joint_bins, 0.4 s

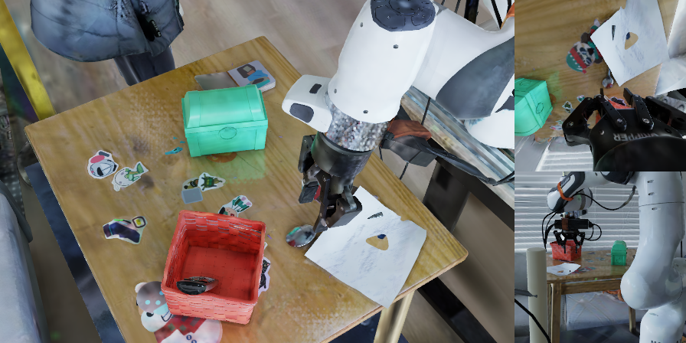R joints 20 8 -7 -108 -6 127 30, 633 132 73, 20 -4 -98, 22 98 1, 50. Camera 968 502 783, -33 -53 -78, -85 53 1

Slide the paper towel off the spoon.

128 132 126 120 127 139 132 144
